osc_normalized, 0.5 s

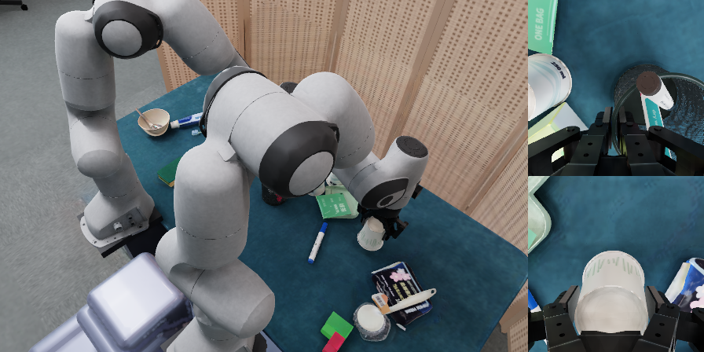R 469 -319 110, -1 1 -100, 7 -100 -1, 59. L 428 -7 91, 0 0 -100, -95 30 0, 5. Camera -122 -538 1010, 41 48 -77, 76 -65 0

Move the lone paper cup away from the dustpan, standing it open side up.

[0.000, 0.000, 0.000, 0.000, 0.000, 0.000, -0.39, 0.000, -0.004, 0.005, 0.002, -0.003, 0.000, 0.94]
